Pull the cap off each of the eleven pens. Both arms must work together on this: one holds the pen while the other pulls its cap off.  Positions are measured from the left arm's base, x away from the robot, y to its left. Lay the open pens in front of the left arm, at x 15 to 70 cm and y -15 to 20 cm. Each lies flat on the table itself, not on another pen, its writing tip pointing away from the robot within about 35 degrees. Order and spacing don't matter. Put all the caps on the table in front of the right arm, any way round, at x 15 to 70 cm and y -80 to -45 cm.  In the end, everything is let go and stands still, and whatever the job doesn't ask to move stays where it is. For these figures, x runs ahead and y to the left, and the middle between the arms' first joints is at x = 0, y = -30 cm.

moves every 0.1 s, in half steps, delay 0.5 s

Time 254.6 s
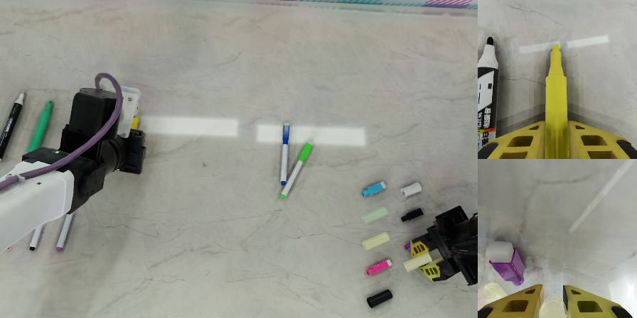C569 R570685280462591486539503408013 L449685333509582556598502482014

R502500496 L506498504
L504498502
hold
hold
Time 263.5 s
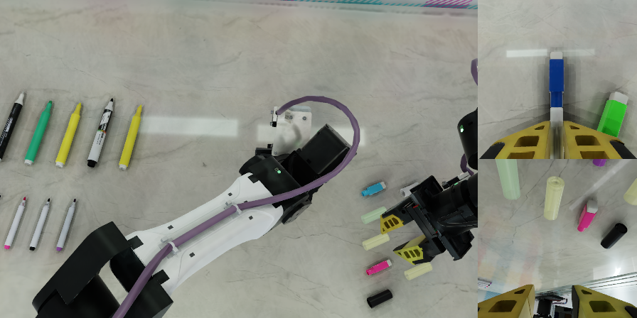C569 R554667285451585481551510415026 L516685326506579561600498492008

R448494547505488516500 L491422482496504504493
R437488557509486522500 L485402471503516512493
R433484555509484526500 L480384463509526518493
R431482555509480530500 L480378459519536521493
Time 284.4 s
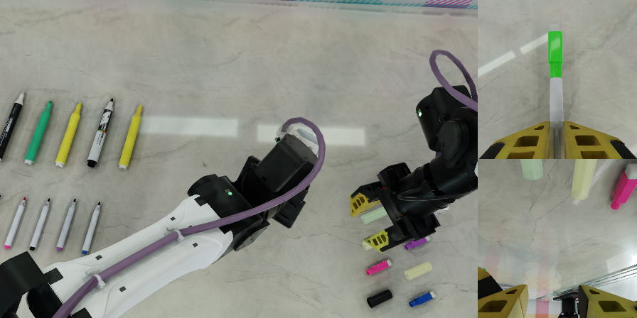C569 R543667291451585479540500408035 L516674312537582544582493443008

R425490516483504519500 L453444442491556480493
R444490505483504515500 L470448451495544482493
R450492496483504513500 L480452455495534486493
R456494492485506513500 L486456461497528488493
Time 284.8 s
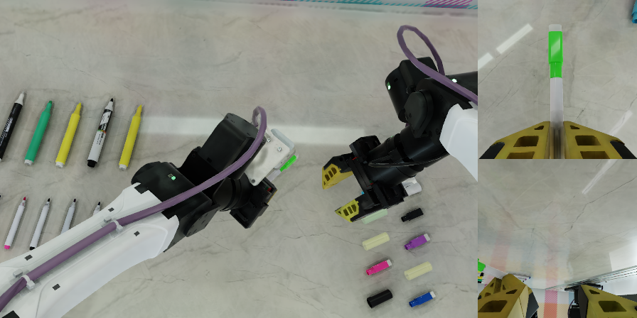C569 R532667301445581478540502408035 L507671307550582527567483427008

R455496490485504511500 L486456467500522490493
R462496492489504511500 L487456475500516490493
R466498496493502510500 L489456481502510492493
R472498495494504508500 L493458484502508492493
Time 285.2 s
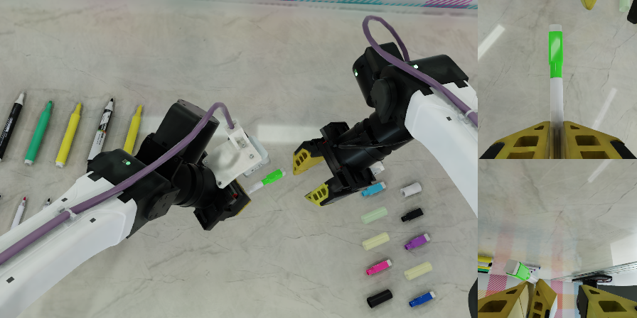C569 R522667305441577476540502408035 L500669303559580511549475416008

R472500495494504508500 L495458486502506492493
R472502493494502508500 L495458488502504494493
R476502491494502508500 L495460488502504494493
R478502491494502508500 L496464492502502494493
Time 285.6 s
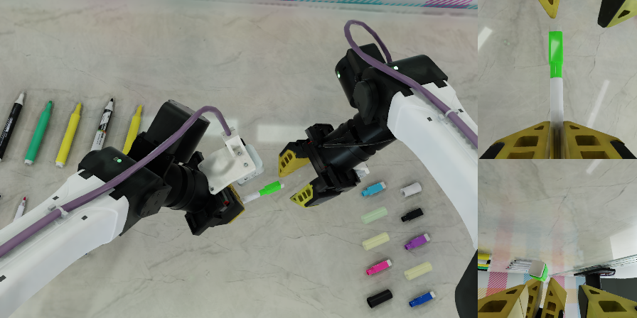C569 R517668304439574473539498408035 L499669300561579504541473413008

R479504489494502508500 L498478494
R483504489494502506500 L498494496
R489504489494502506500 L500504498
R493502488494502506500 L500504498
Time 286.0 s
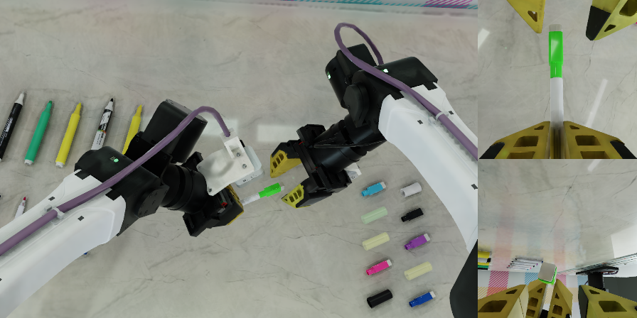C569 R514667304438574473539498408035 L499667299562578503539472412008

R495502488494502506500
R495500488494500506500
R496498490494500506500
R496496492496500506500
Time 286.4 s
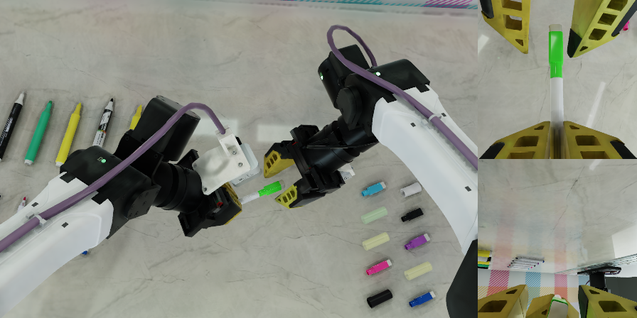C569 R511668304438574473538499408035 L498663298564576503537472411008

R496498492496500504500
R498498494
R498496500
R500496500
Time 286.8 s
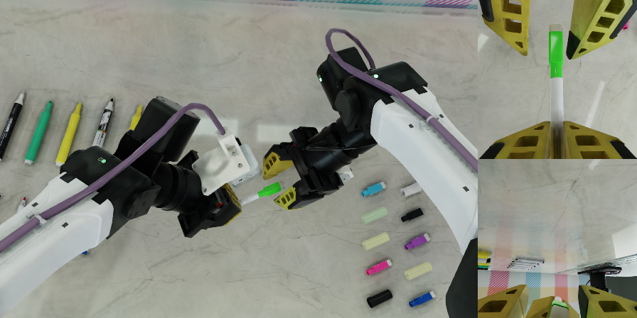C569 R511669304438573473538498407035 L498663298564577503537472412008

hold
hold
hold
R500498500500500500465
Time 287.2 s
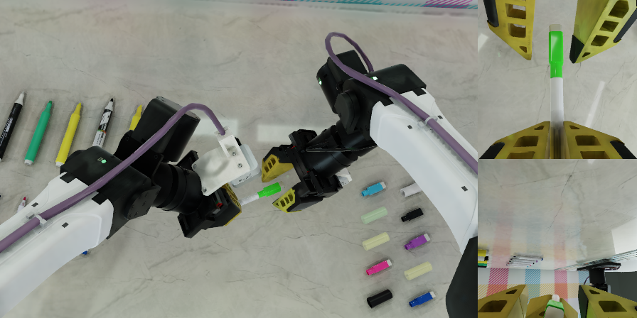C569 R511669302436571471538497407035 L498663298564577503537472412008

R500498500500500500465
R500498500502500500486
R500498500502500500490
R500498500502500500490
R500498500500500500490
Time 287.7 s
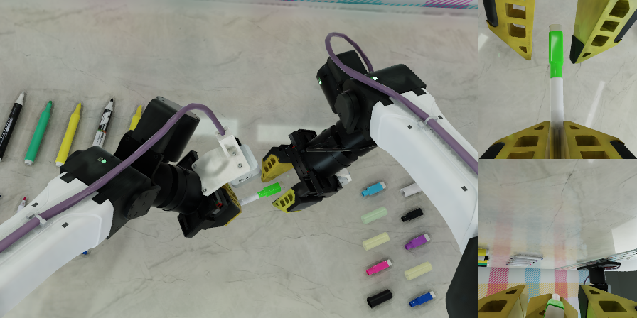C569 R510669302436571471538497407025 L498663298564577503537472412008

R512496509502502498490 L492502494496500504493
R523496517502504496490 L483504487490500506493
R535494526504506490490 L471506477485498511493
R544490532505506486490 L458508470477498517493
R554488539507508482490 L446510465473496523493
R564490545509510478490 L432518455467492530493
R588500540511510477490 L412528452472482531493
R598504529511508483490 L408528458481474529493
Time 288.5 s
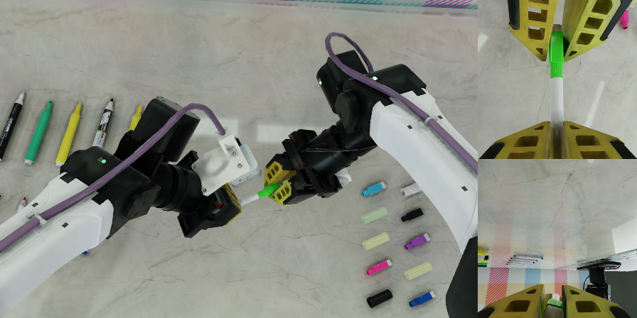C569 R511669302436571471538497407012 L498663298564577503537472412008

R601508511509500486490 L417512476497468520493
R600504497511496487490 L426496496509464514493
R600498495515494489490 L432494509515460511493
R600492493517494489490 L439496519521458511493
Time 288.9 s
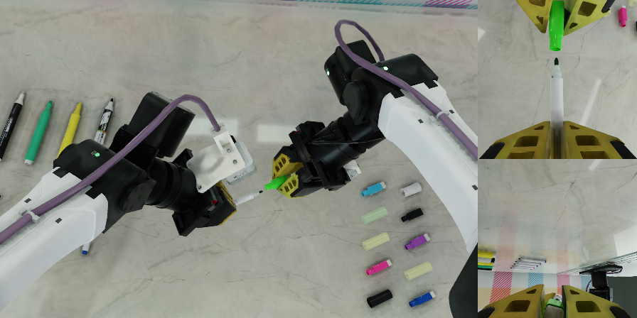C569 R515666306439575475535498406012 L494663296561579499540468414008

R598490497519492489490 L445496527523456511493
R598494497519492489490 L447494531524456509493
R598496497519492487490 L446492535526456509493
R600498495517492487490 L444492535526454509493
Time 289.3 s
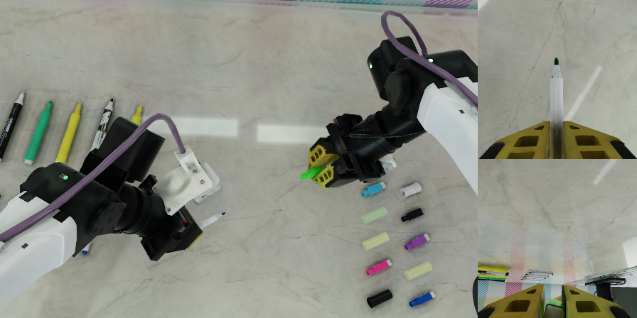C569 R529669310442579480531499405012 L481667289553585501555467423008

R600496497519490487490 L444492535526454509493
R600498497519490487490 L446494535526454509493
R600498493519490487490 L444496535526454509493
R598498493517490487490 L444498535526454509493
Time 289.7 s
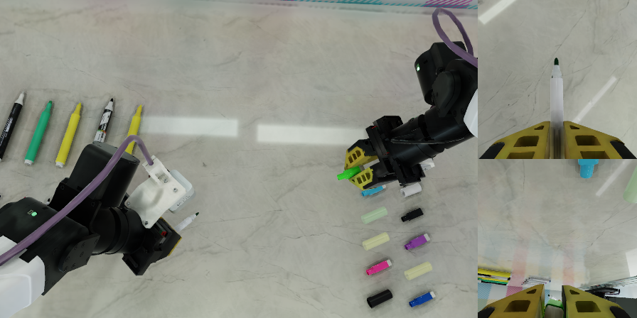C569 R543669310443581486530505405012 L473668288546587516569475432008

R598500495517490487490 L442500535528452509493
R596502495517490487490 L442502535528452509493
R596508493517490487490 L442506535530452509493
R594516493515490487490 L444510537530452509493
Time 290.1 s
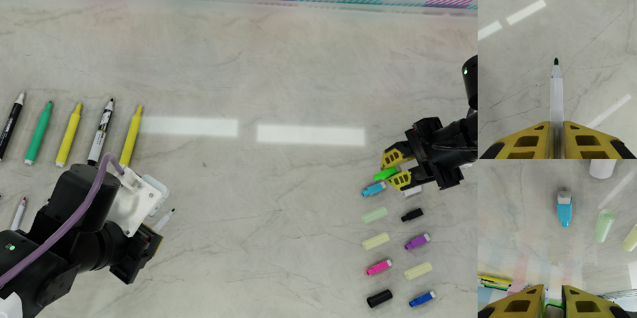C569 R558669311446584492531511405012 L465670288538587530582483445008

R588532494515490487490 L452516536530458507493
R578544498515490487490 L462516538528464505493
R556544499511492489490 L476504539524474503493
R542548502507492490490 L486502539520482501493
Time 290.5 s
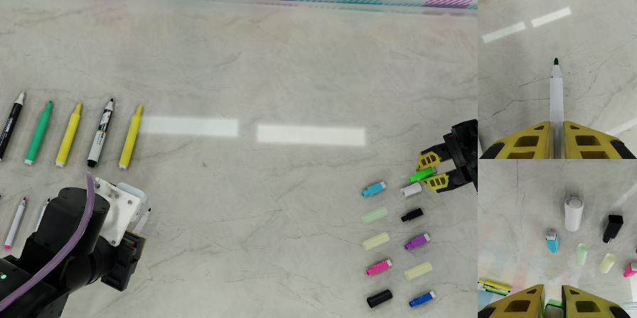C569 R571670311448585498531517407012 L456673287527587542591491460008

R532552502506492492490 L490506535516488501493
R530556501502494492490 L489514527514490501493
R528554499500496492490 L489512523512490503493
R526554497498496494490 L489506525512490503493
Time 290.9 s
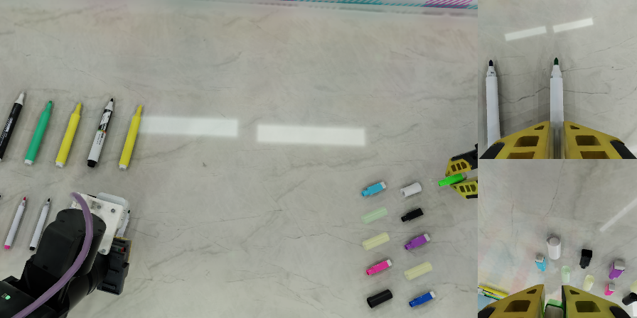C569 R583673310450587503532522408012 L449679287516584551597496475008

R522552497498496494490 L491502526512492503493
R520552495496496494490 L491502522510492504493
R518550495496496494490 L491504520508492504493
R518546493496498494490 L489504519508492504493
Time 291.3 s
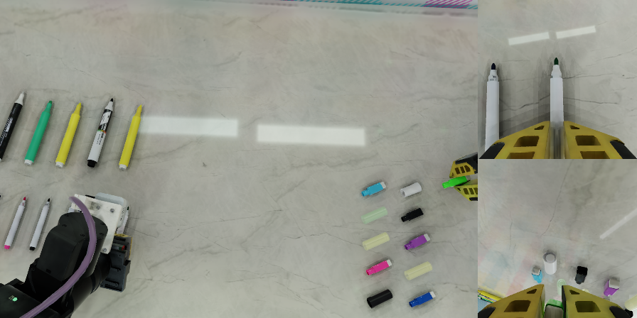C569 R585676311451587506534526410012 L449682289515583554597496478008

R518544493496498494490 L489504519508492504493
R518546493496498494490 L489506519508492504493
R518540495496498494490 L489502519508492504493
R518538493494498494490 L489500519508492504493
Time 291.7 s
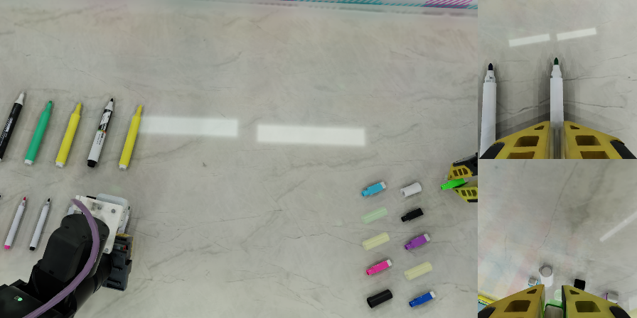C569 R586679311452587507535526410012 L449683289515582556598496478008

R518534493494498496490 L489496519508492504493
R518532491494498496490 L489496519508492504493
R518532493494498496490 L489498517508492504493
R518530493494498496490 L489498517508492504493
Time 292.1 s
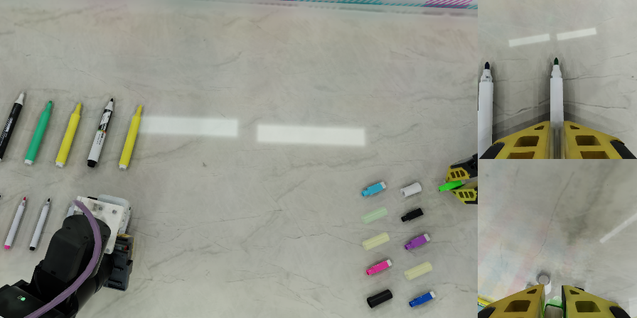C569 R586681311452587507535527410012 L449685289515582556598496478008

R514524495496498496490 L489498515506494504493
R510512500 L493496510504494502493
R506500502 L494496506
R502498502 L498498504
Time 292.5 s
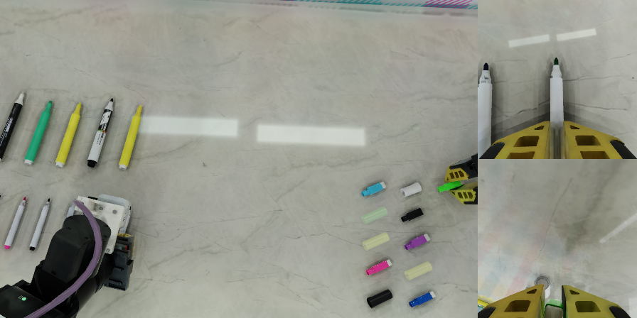C569 R586683311452587507535526410012 L449685290515581556598496478008

hold
hold
hold
hold
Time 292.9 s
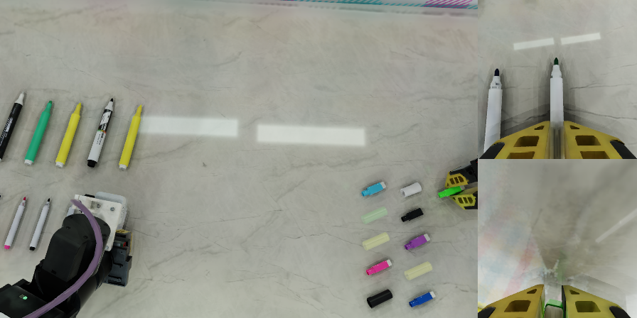C569 R588686310453588504536523410011 L448685291513580559598498481008

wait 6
R500498502500500500514 L502498500500502500514
R500498502500500500511 L502498500500502500510
R500498502500500500509 L502500500500502500507
hold
hold
hold
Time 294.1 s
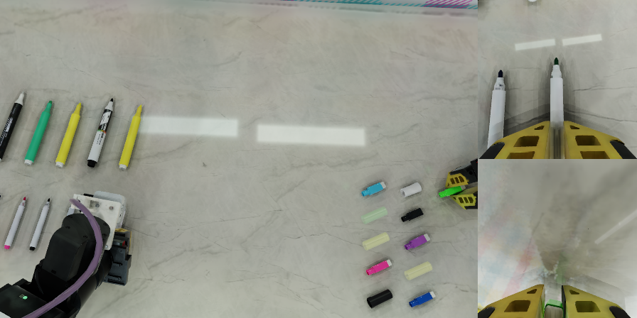C569 R588686310453588504536524410012 L447684292512580559598499482009

R500486502 L502486500
R500474502 L502472500
R500450500 L500444500
R500430496 L498418502
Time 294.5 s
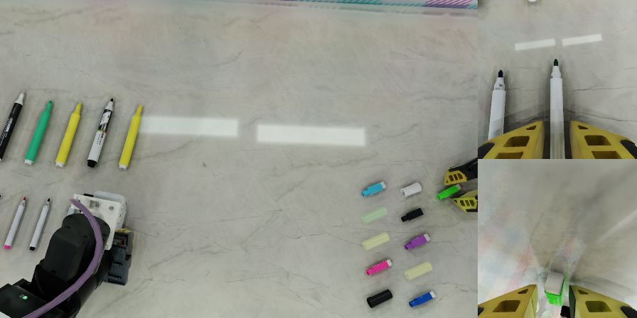C569 R588686310453588504536524410022 L447684292512580559598499482017

R498414494 L490406502
R498400492 L480412495494500502500
R495392488 L469426485488500505500
R495392486 L465432482486502505500
R495402482 L461434482488502505500
R495412480 L459432482488504505500
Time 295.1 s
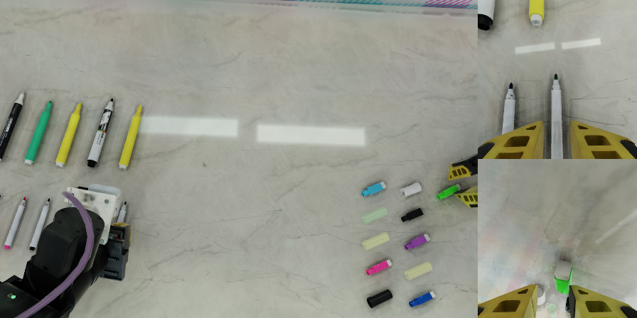C569 R589683312453588505536524410022 L448676294513578562598498483017

R493430478 L457432484490504502500
R495440478 L457432486490506502500
R495454480 L459436486492506502500
R495462484 L467442486492508500500
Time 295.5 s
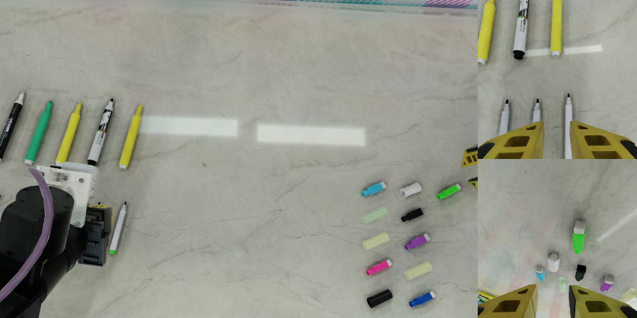C569 R589670313454589506536525410022 L443662296510577563599498486017

R497468486 L475452483492510500500
R498468490 L483458483494510500500
R500468492 L489464483494510500500
R500468492 L491470482494508498500
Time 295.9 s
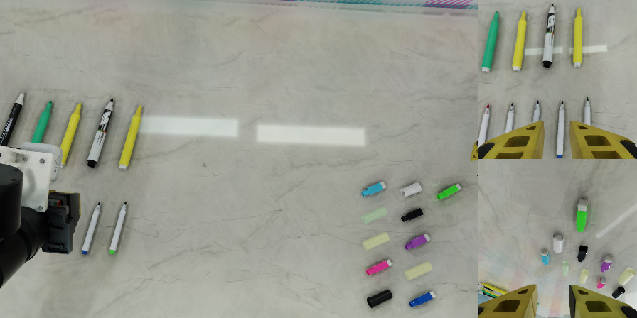C569 R589663313453588504536524410022 L434651298507578562599499490017

R500472494 L493472486496508498500
R500482494 L495476486496506498500
R500494496 L501482488496508498500
R500504498 L501482488496506498500
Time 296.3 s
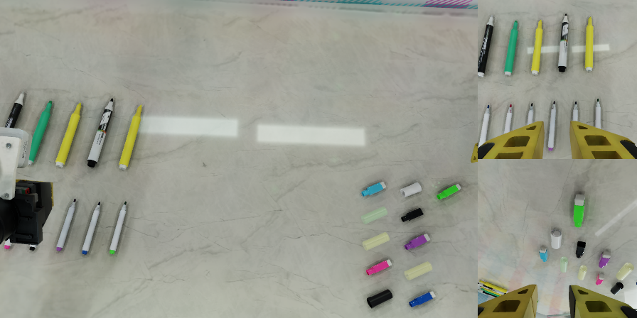C569 R589663312453588503536523409022 L429644299506579561600499490017

R502506500 L500480490498506498500
R502506500 L496480490498506498500
R500506502 L500484492498506498500
R500506502 L504488490496506498500
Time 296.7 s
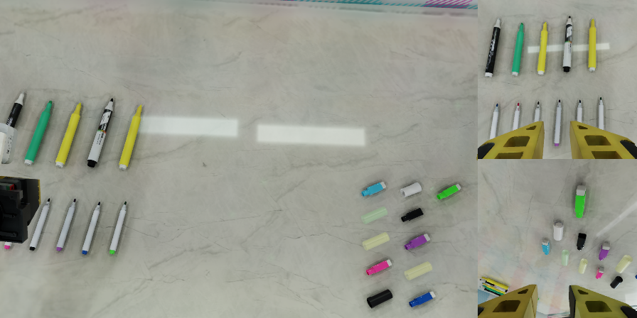C569 R588658311453588505536524410022 L426641298507580560599499490017

R500506502 L509490490496506498500
R500506502 L507492490496506498500
R500506502 L507494490496506498500
R500506502 L508496492496506498500
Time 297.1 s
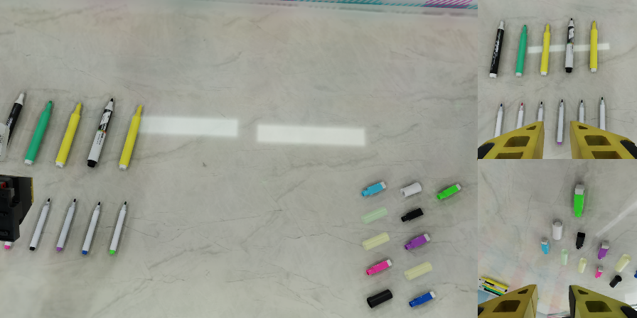C569 R589658311454588505536524410022 L425639298507580560600499490017

R500506502 L508496494
R500506502 L506498496
R500506502 L504500496
R500504502
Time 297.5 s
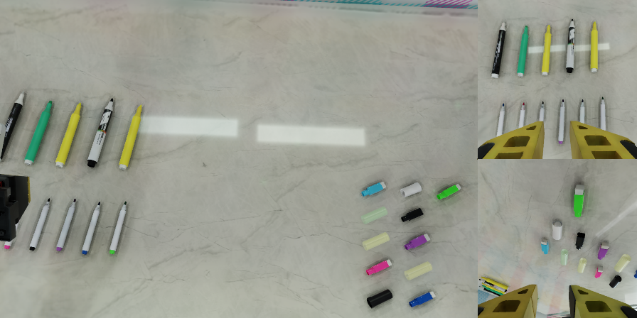C569 R589658311454588505536524410022 L424638298507580560599499490017

R500504502
R500504502
R500504502
R500504500
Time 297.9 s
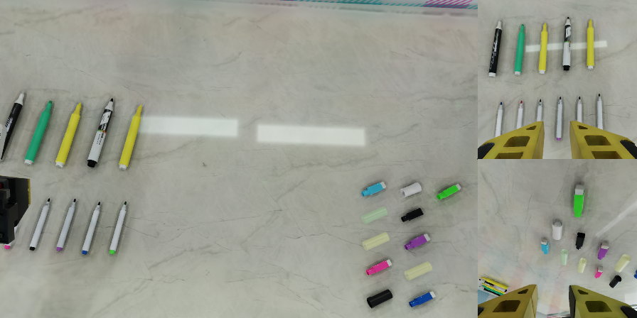C569 R589658311454588505536524410022 L425637297509580559599498488017

R500504500
R500506500
R500504500
R500506500
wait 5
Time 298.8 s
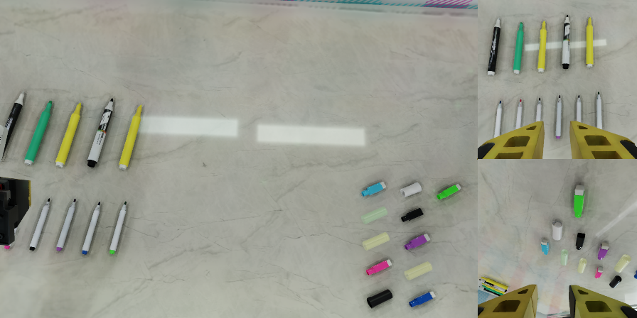C569 R589658311454588505536524410022 L425638297509581558599498487017

hold
hold
hold
hold
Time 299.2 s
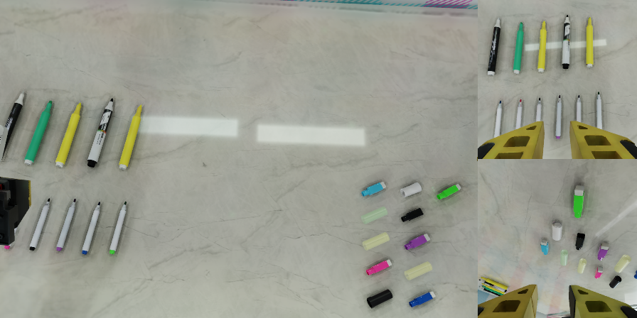C569 R589659311453588504536524410022 L425638297509581558599498487017

hold
hold
hold
hold
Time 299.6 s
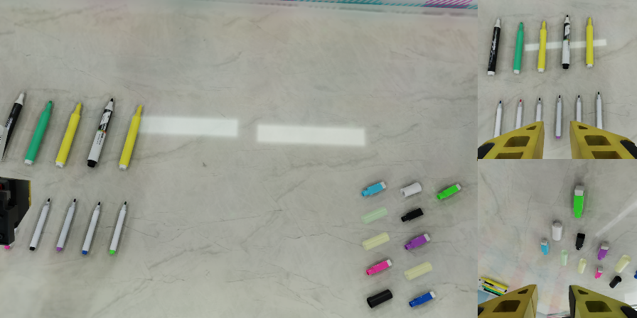C569 R589659311453588505536524410022 L425638297509581558599498487017

hold
hold
hold
hold
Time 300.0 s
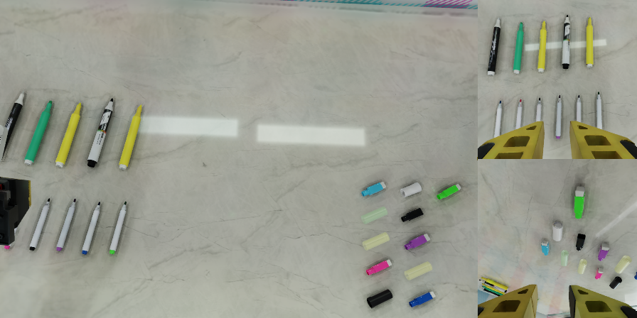C569 R589659311454588505536524410022 L425638297509581558599498487017

done
